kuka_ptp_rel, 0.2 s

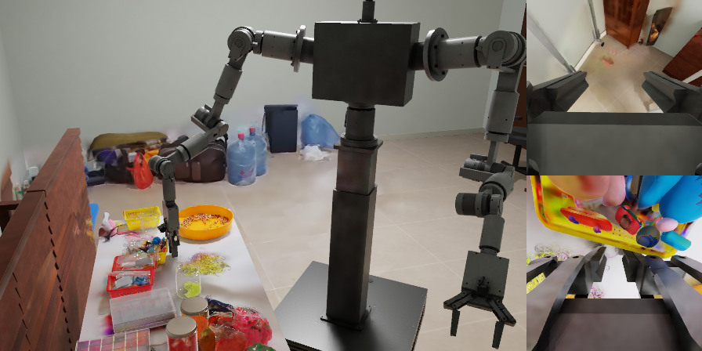R joints 89 -74 -61 -60 24 71 17, 386 -619 22, 1 0 -100, -62 -79 -1, 24. L joints 77 97 -97 -81 11 45 -16, 699 463 223, 74 -1 -67, -2 -100 0, 74. Torso joints 147. Base. Camera 1672 419 930, -84 -42 -34, -45 89 0

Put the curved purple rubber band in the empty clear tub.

R: PTP_REL {A1 0.25, A2 -0.21, A3 -0.10, A4 0.26, A5 -0.25, A6 -0.24, A7 0.06}
R: GRIP(29.6)
